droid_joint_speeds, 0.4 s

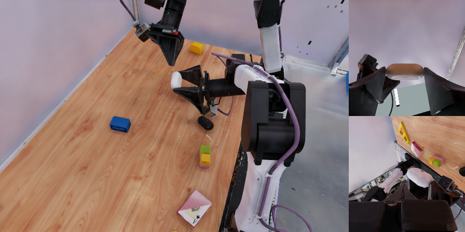R joints 16 113 114 -70 -52 33, 340 -55 266, -1 82 -58, -13 -57 -81, 0. L joints -71 118 89 -45 -74 107, 300 -35 207, 93 24 -28, -25 97 2, 68. Camera 128 441 700, 22 -57 -79, -93 -37 0

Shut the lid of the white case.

[-0.51, 0.07, 0.24, -0.27, -0.01, -0.08, 1.00, 0.39, 0.29, 0.53, -0.48, 1.01, -0.51, 0.44]
